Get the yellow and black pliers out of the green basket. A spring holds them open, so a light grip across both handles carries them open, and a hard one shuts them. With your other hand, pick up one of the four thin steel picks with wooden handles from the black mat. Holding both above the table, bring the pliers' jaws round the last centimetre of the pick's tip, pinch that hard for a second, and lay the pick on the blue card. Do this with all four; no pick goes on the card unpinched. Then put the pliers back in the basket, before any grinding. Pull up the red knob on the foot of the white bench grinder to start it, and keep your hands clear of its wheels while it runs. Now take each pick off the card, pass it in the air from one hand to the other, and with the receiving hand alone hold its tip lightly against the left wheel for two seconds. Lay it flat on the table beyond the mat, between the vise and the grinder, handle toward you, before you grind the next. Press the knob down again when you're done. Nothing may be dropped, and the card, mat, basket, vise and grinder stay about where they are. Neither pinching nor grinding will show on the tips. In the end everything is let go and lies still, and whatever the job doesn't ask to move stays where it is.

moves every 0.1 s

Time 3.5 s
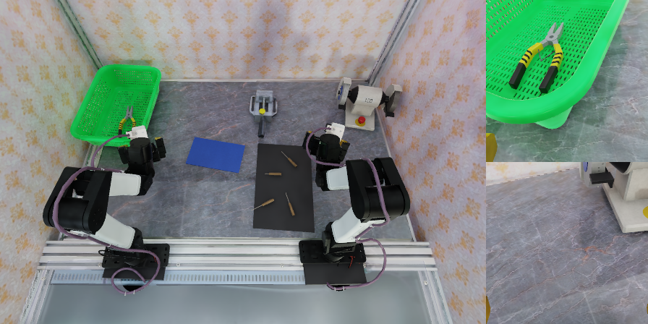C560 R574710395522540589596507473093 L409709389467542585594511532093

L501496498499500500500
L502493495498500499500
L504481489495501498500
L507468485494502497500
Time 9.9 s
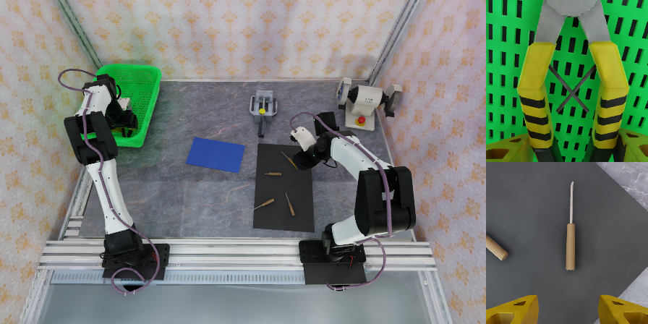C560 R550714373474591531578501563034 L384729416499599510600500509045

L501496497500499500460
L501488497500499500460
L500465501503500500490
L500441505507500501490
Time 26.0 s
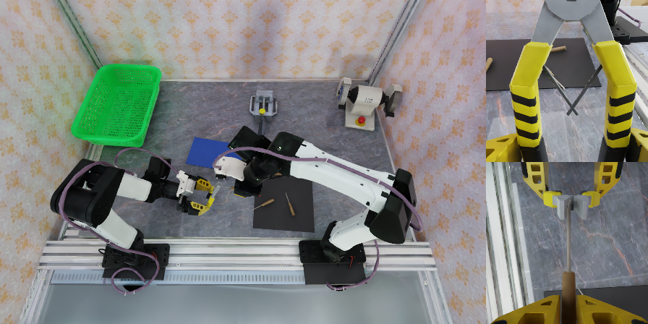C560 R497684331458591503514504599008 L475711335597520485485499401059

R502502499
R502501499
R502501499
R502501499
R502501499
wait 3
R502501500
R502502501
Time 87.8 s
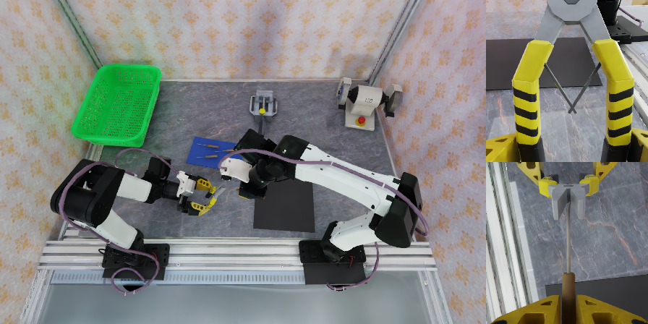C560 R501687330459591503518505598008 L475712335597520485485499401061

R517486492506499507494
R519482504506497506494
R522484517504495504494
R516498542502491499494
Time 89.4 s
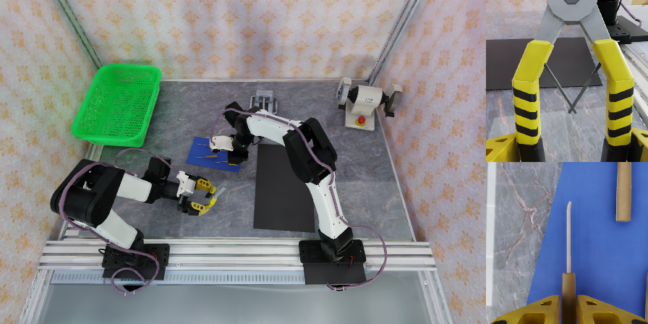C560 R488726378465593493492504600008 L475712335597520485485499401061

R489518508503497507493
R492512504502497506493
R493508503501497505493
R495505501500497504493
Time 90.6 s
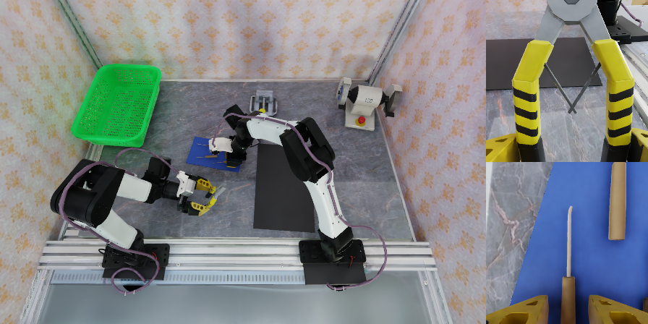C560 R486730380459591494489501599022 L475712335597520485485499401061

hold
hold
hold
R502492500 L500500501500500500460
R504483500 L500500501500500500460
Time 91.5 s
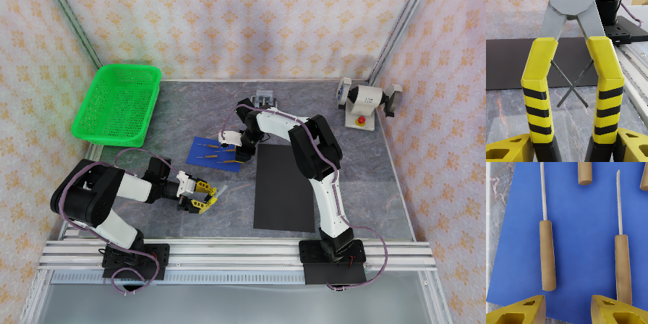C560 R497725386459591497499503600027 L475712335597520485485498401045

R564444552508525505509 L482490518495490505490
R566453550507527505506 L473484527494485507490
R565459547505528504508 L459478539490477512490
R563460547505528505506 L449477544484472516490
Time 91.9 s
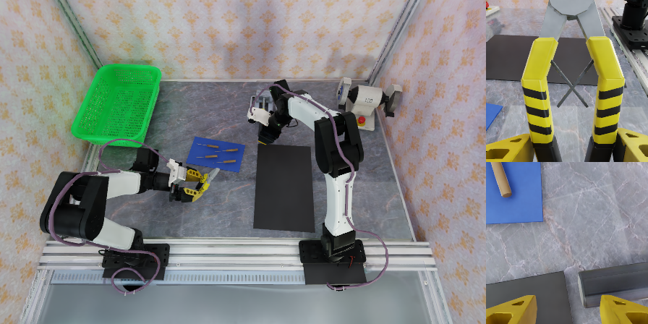C560 R520718402458590513527499596038 L466704346597525502503496400045

R562456549507528505508 L442478546479468519490
R561452554508529505505 L439479543475467520490
R565455548508530505507 L438482541473466520490
R569461542507531505505 L437483542472464519490
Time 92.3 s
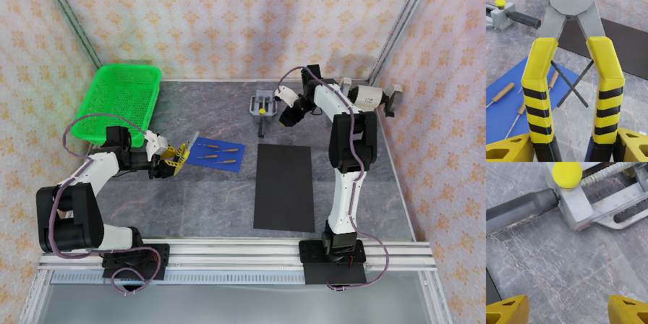C560 R542709418461587531554495584047 L448693364586542529538487408045

R572478512505533505500 L435487544472463518490
R573484491506533505500 L432491547472462518490
R570487470508533504500 L429500550472462517490
R569478466512532502500 L426508552473461517490
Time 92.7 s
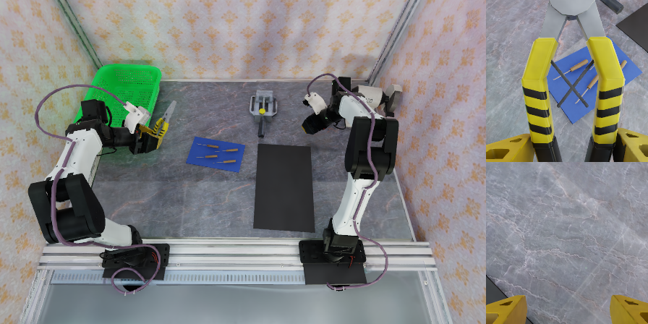C560 R563714411467587536576502565048 L432686379567559544565481427045

R569474469516532501500 L423513551474461517490
R571476471516531499500 L422514552476461517490
R576483477515533499500 L420513552477461518490
R579487484514534499500 L418512551478461518490
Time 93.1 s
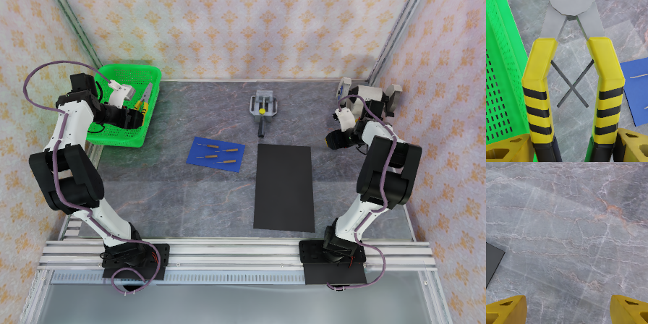C560 R587715394480584551594502533048 L410687401538579549590481461045

R575489516514535499500 L418512549479461518490
R570489543514534499500 L417513546479461519490
R558489561513529498500 L427532534475466517490
R551491563511526498500 L436550523472470515490
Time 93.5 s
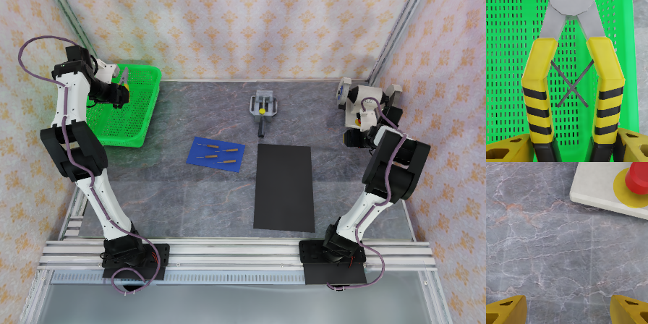C560 R605719401494581559600504505048 L390689421510589545599492492045

R540485550509521496500 L455572501470478510490
R531481539509517496500 L470584487470485507490
R522480526507512496500 L481576479479491505490
R516481519506509496500 L485562485489494505490
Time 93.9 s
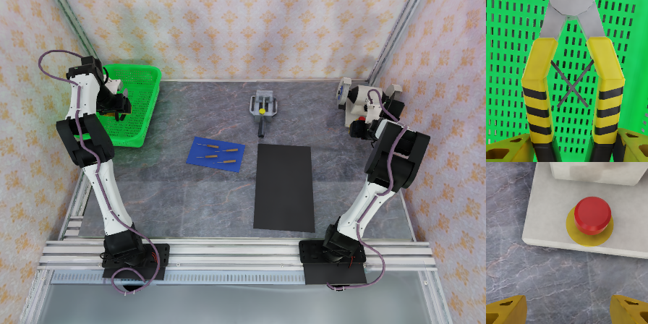C560 R612720409501579561600504493048 L385712420505598522600494505045

R512483515505507496500 L486551493498495506490
R511483514505506495500 L485542502505496507490
R511483513505505495500 L483524510509496509490
R512483513506505495500 L482510513511497509490
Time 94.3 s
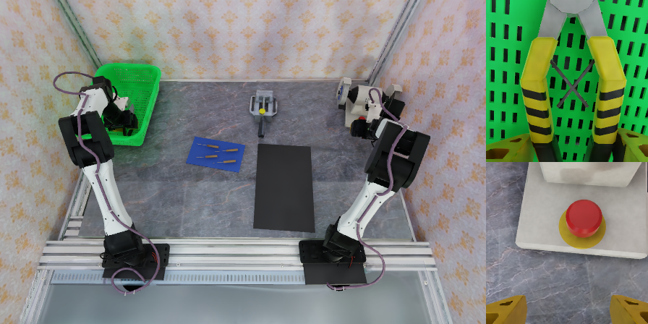C560 R613719410504578562599503490048 L385728417505598520600494506045

R509484512505504496500 L483501509508497508490
R506489509504502497500 L485500505505497507490
R502493505502501498500 L485499502502496507490
R499497502 L485500501501496506490
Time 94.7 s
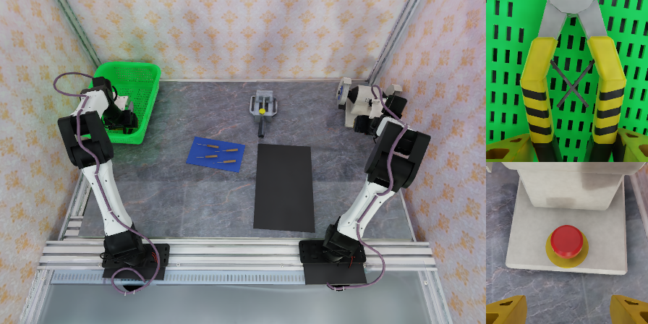C560 R616716412508576565599500486048 L385729419504597525600495506045

R498499500 L486500500500496506490
R498499500 L486500499500497506490
R498499500 L488500498500497505490
L490500498500498504490
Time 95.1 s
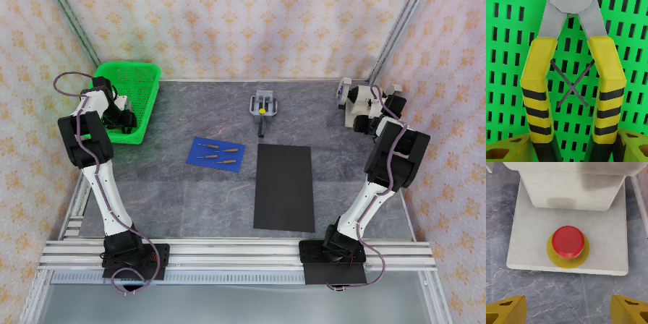C560 R616716412509576564599500487048 L383729420500597526600498507045

L492500497500498503490
L494500497
L496500497
L498500498
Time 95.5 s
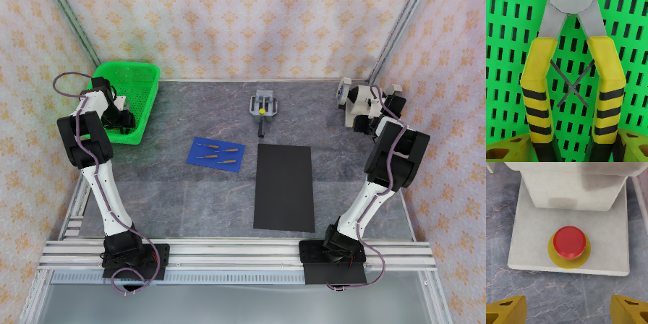C560 R615716413508576565599500487048 L382729419497597526600500508045

hold
hold
hold
L502500499
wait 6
L501499500500500499540
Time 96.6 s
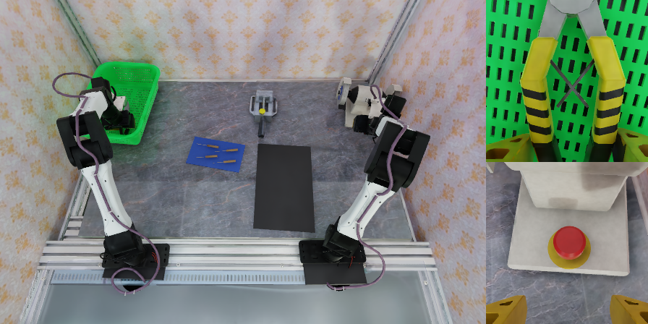C560 R615716413508576565599500487048 L381729419497597526600501509047

L501499500500500499540
L501499500499500499535
hold
hold
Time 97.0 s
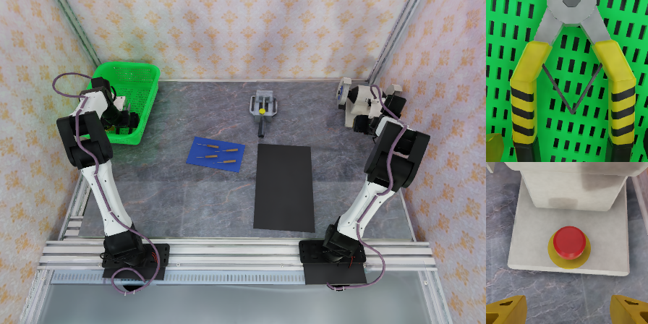C560 R615716413508576565599500487048 L381729419497597525600501509084

hold
L500498502
L499490503
L499482503499500500500
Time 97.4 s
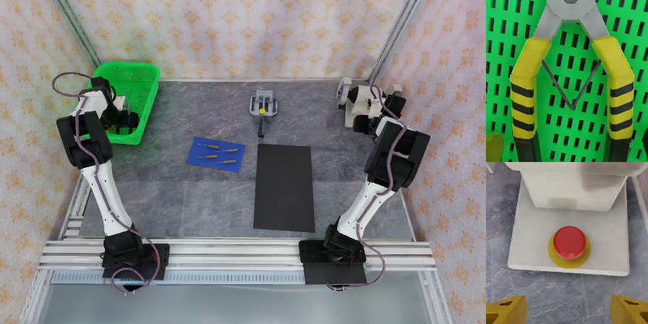C560 R615716413508576565599500487048 L381728419497597524600500509085

L499462503496500500500
L500447500493500499500
R501503505500501500500 L501437496497500499487
R502507510500502500500 L504444487499500499487
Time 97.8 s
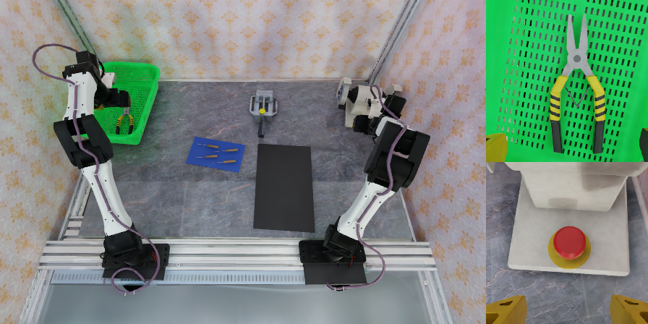C560 R615716413508576565599500487048 L380703425495594533600502509076

R503514520500504500500 L516459477500505496480
R505521529500506500500 L525451478507510495487
R507527531500507501500 L542453482514519493488
R507530527499507501500 L556466483516527492495
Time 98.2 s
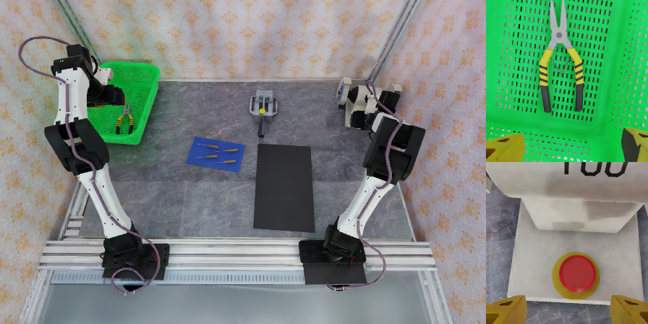C560 R615719420510576565599500485048 L386690415502594535600497503057

R508524520499506501500 L566486489516533491494
R509518518500504500500 L570500497516536490500
R508513513501503500500 L575503500517538489493
R506512509 L576500499518539489495
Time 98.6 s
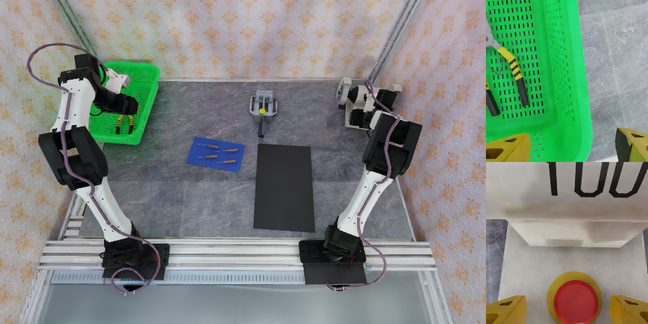C560 R616722424511576565598500482048 L404690408522589539596488474049

R504512506 L575494497520539489494
R504513505 L575490495521539489500
R504513505 L576490493521539488494
R504513505 L576492490520538488495
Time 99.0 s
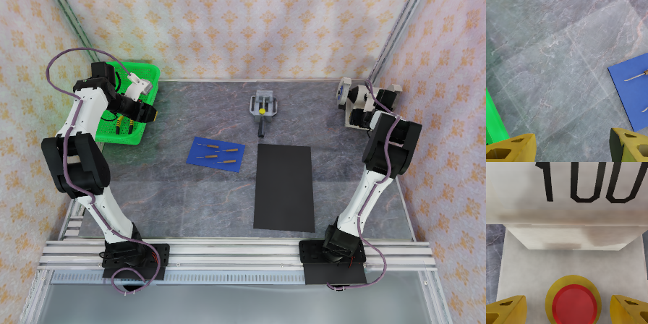C560 R617723424512575565598500482048 L424689404544581539580484443042

R503512503499502500460 L576493488520538488493
R502506502499501500460 L576494486519538487500
R502493504502500499471 L576496485520539486494
R501486507504500499475 L575500483520539486500
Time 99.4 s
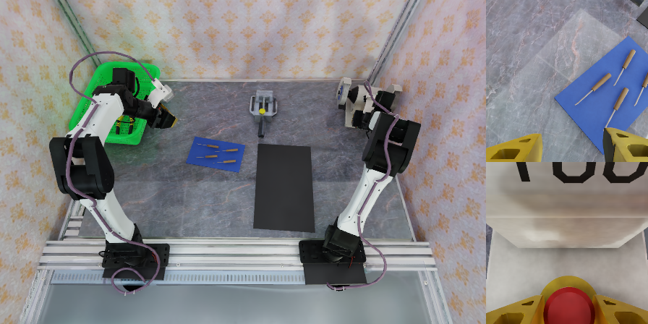C560 R617725425513576564598500480026 L444689399564571531555486418034

R503472511507500498475 L567521484519538486495
R504459516511499497475 L559540487517536486500
R505455517512499496490 L540563495514530488500
R505451519513499496490 L526580500510524490500
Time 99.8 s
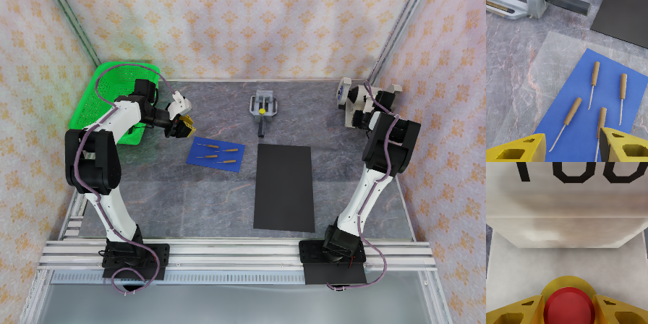C560 R617725425513576564598500480027 L458700396577561517528492404031

R506451518513499496490 L516577501509518492500
R506451518513500496490 L513564501509515492500
R506451518512500496490 L512543501509512492500
R506451518513500496490 L511531500508510493500
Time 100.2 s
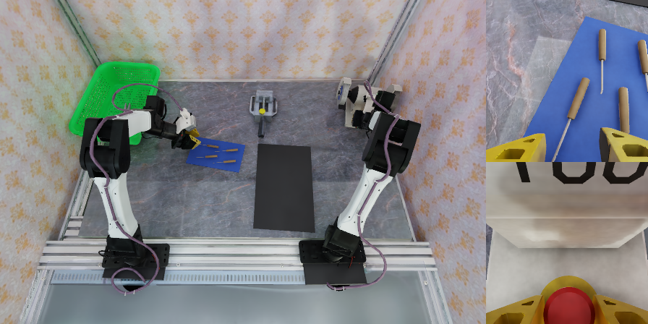C560 R617725425513576563598500480027 L460718397580559512517496402031

R506451518513499496490 L510520496505508494500
R506452518513499496490 L509515494503507494500
R506453518513499496490 L509513492501506494500
R505454518513499496490 L509514491500505495500
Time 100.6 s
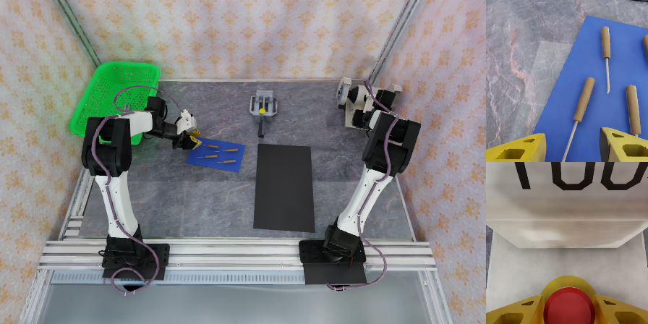C560 R617724424513577563598500480027 L460719398581557512514500401031

R505456517513499496490 L509514491499505495500
R505456517513499496490 L509514490498505495500
R505458517513499496490 L507513491498504496500
R505463517513499496490 L504508493498502497500
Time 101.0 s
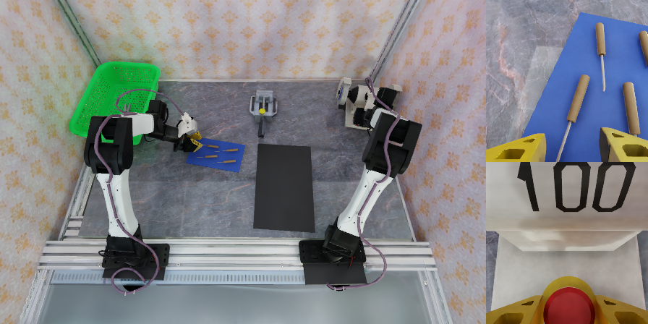C560 R617722424513577563598500480027 L461722397583555509512499401031

R505468517512499496490 L503502496
R505468517512499496490 L503499499
R505468517512499496490 L502499500
R505468517512499496490
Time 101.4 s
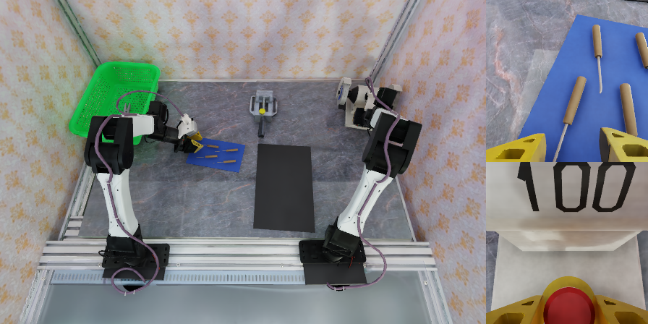C560 R617722424513577563598500480027 L462722396584553509511499401031

R505468517512499496490
R505468517512499496490
R505468517512499496490
R505468517512499496490
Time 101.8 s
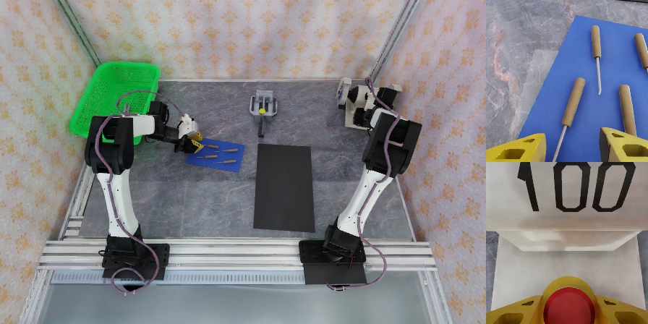C560 R617722424513577563598500480027 L462722396584553509511499401031

R505468517512499496490
R505468517512499496490
R505468517512499496490
R505468517512499496490
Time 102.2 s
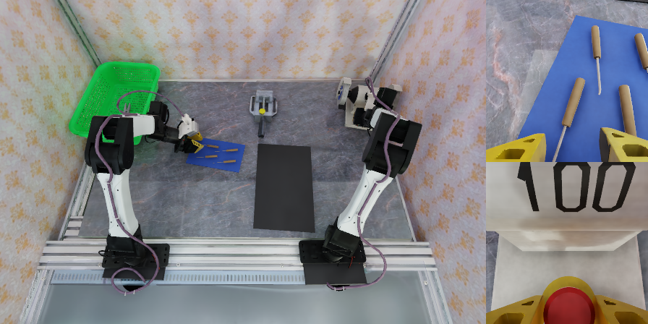C560 R617722424513577563598500480027 L462722396584553509511499401031

R505468517512499496490
R505468517512499496490
R504474514510499497490
R503479512509499497490
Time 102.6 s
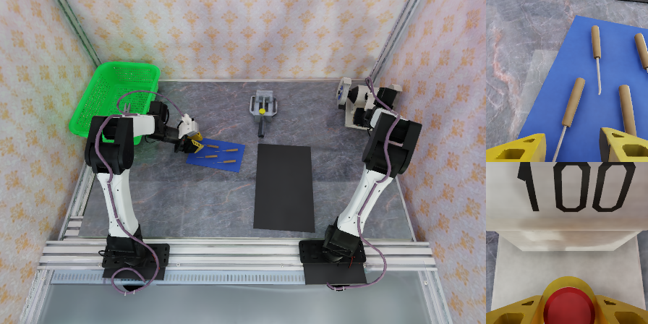C560 R617722424513577563598500480027 L462722396584553509511499401031

R501492505504500499490
R499506499500500500490
R497516494497500502490
R496526489493500503490
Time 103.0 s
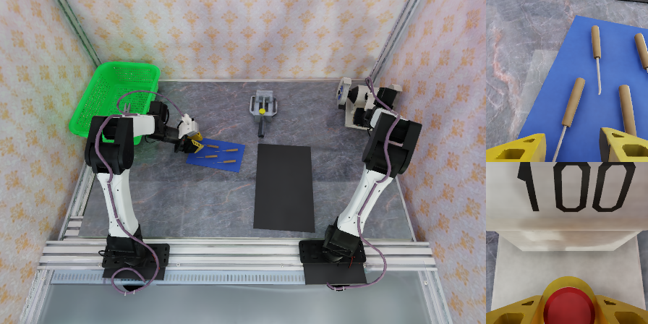C560 R617722424513577563598500480027 L462722396584553509511499401031

R495529488492500503490
R494532486491500504490
R495531486491500504490
R495531486491500503490
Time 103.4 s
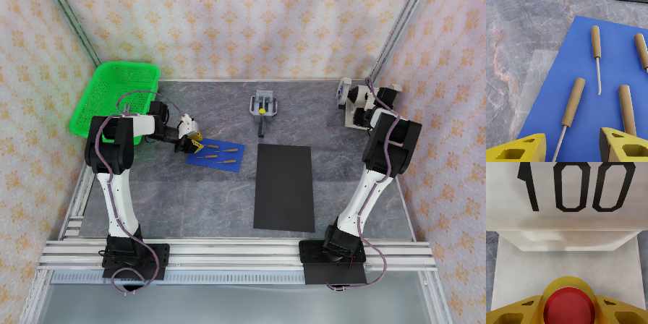C560 R617722424513577563598500480027 L462722396584553509511499401031

R495531486491500503490
R495531486491500504490
R495531486491500504490
R495531486491500503490
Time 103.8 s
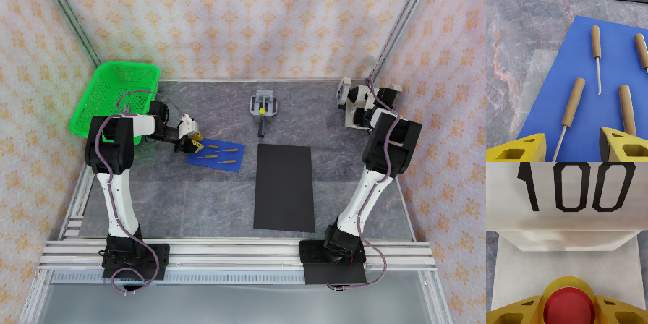C560 R617722424513577563598500480027 L462722396584553509511499401031

R495531487492500503490
R495530487492500503490
R494524483493500503525
R494519480495500502525
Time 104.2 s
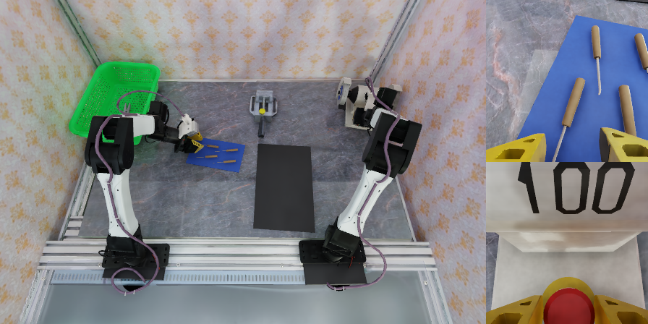C560 R617722425513577563598500480028 L462722396584553509511499401031

R493506469497500501521
R489498454497500501500
R487493448495499502500
R489492450495500502500
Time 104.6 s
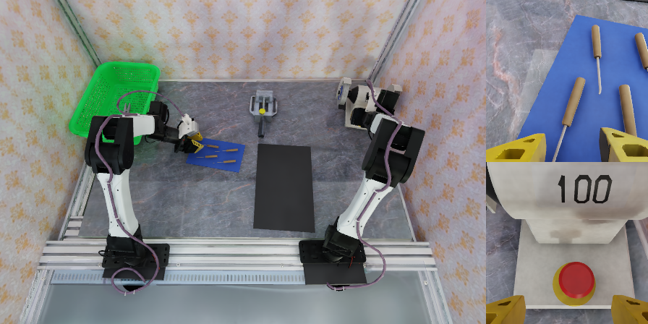C560 R615712419515570570598499481050 L462723396584554509511499401031

R493504457492500503500
R493521459488500504500
R492533465486500505500
R492540467484499505500
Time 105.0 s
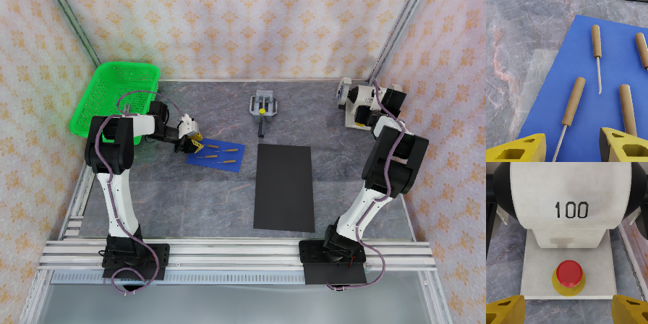C560 R615705416516566573598499480050 L462723396584554509511499401031

R492539469485499505500
R493537471485499504500
R493538471485500504500
R493537471485500504500
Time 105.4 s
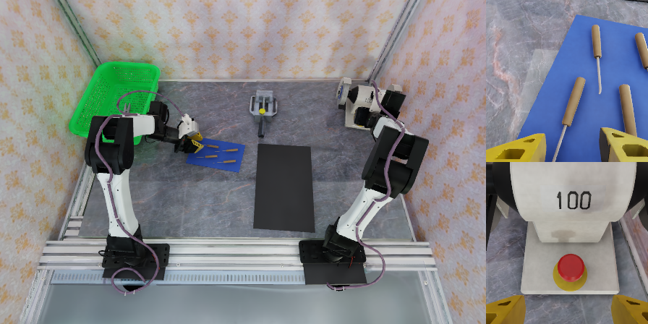C560 R614707415515568572598499480050 L462723396584554509511499401031

R494533473486500504500
R496525479489500503500
R497516486492500502500
R497511490494500502500
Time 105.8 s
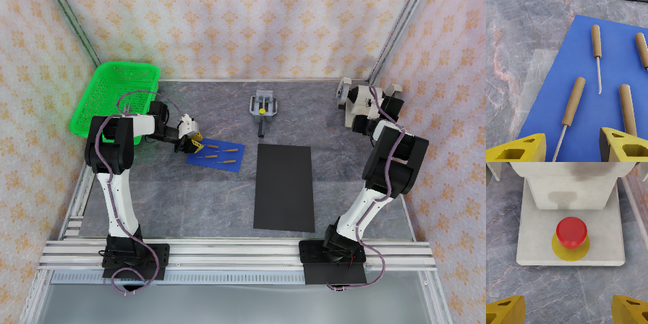C560 R614713410513574566598500481050 L462723396584554509511499401031

R497507494496500501500
R499504497
R500502499
hold
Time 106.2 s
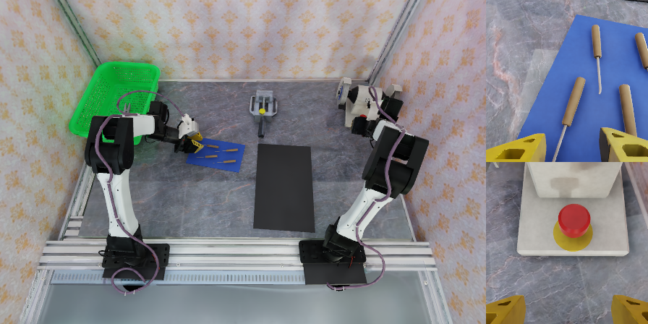C560 R613714408512576564598500481050 L462723396584554509511499401031

hold
hold
hold
hold
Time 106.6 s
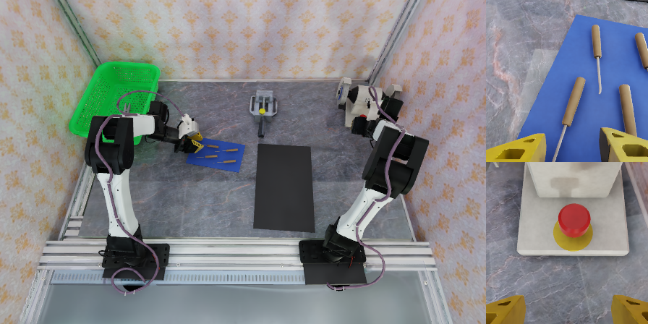C560 R613714408512576564598500481050 L462723396584554509511499401031

hold
hold
hold
hold
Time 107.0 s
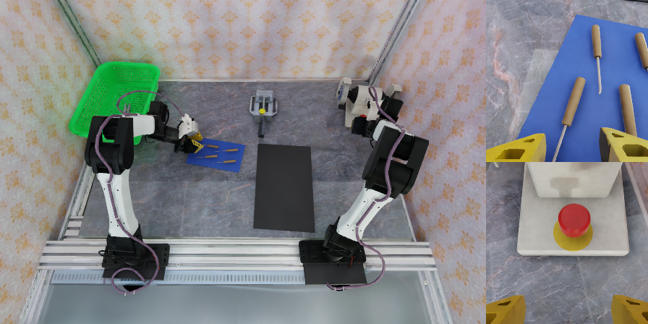C560 R613714408512576564598500481050 L462723396584554509511499401031

hold
hold
hold
hold
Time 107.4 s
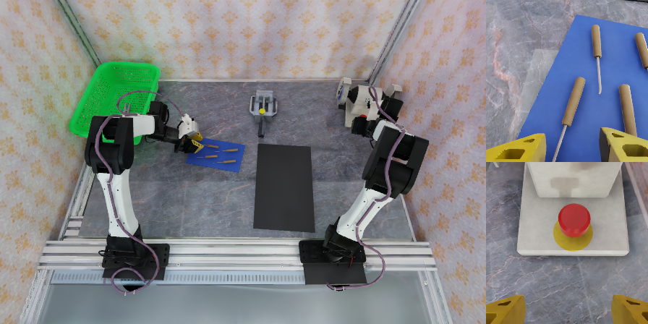C560 R613714408512576564598500481050 L462723396584554509511499401031

hold
hold
hold
hold
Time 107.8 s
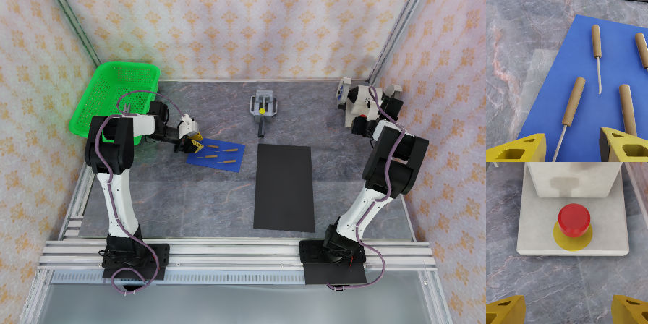C560 R613714408512576564598500481050 L462723396584554509511499401031

hold
hold
hold
hold
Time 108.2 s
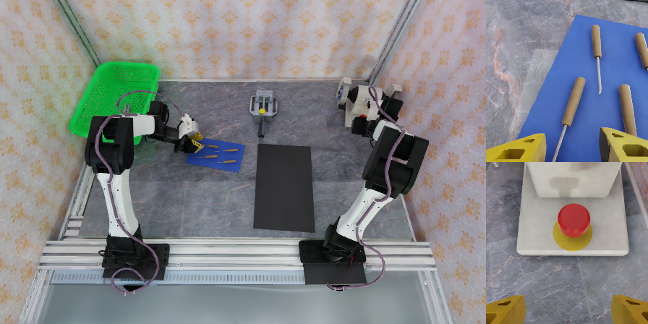C560 R613714408512576564598500481050 L462723396584554509511499401031

hold
hold
hold
hold
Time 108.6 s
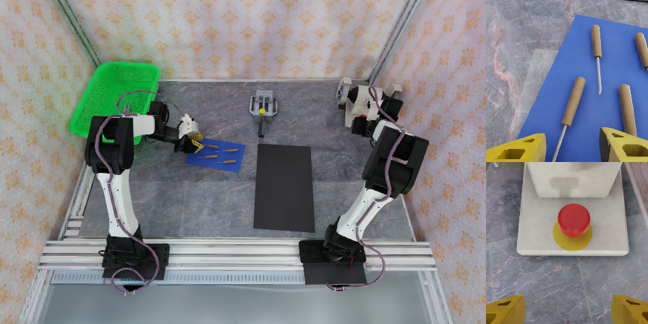C560 R613714408512576564598500481050 L462723396584554509511499401031

hold
hold
hold
hold
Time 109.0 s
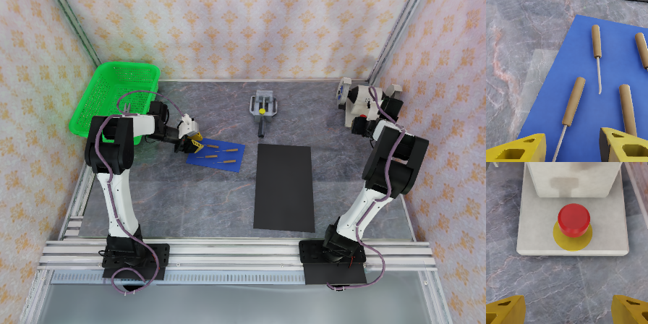C560 R613714408512576564598500481050 L462723396584554509511499401031

hold
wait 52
R498498491
R496496483
R478492467501493501500
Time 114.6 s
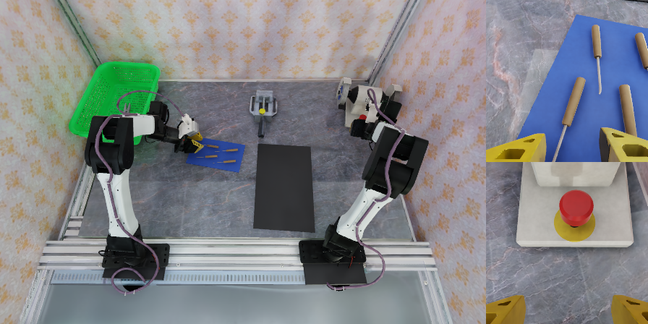C560 R612717405511578562598501481050 L462723396584554509511499401031

R464480457504485501500
R443469460509473502495
R427466469512463504495
R413474471511456506494
